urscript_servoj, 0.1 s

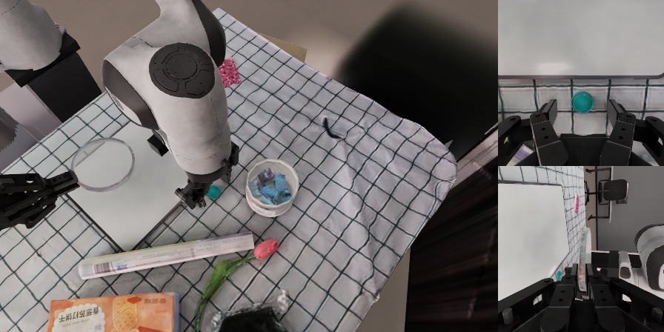R joints 1 23 19 -138 111 120 62, 446 101 132, 18 95 -26, 5 26 96, 9. L joints 5 33 -3 -117 2 151 135, 591 279 23, 1 -1 -100, -2 100 -1, 60. Camera 808 142 621, -30 33 -90, 75 67 0
servoj([0.0201, 0.4090, 0.3262, -2.4034, 1.9411, 2.1010, 1.0734]) # right
rq_move(228) # right
servoj([0.0926, 0.5749, -0.0452, -2.0494, 0.0423, 2.6345, 2.3560]) # left
rq_move(74) # left

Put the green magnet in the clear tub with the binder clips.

rq_move(254) # right
servoj([0.0929, 0.5881, -0.0464, -2.0422, 0.0410, 2.6485, 2.3559]) # left
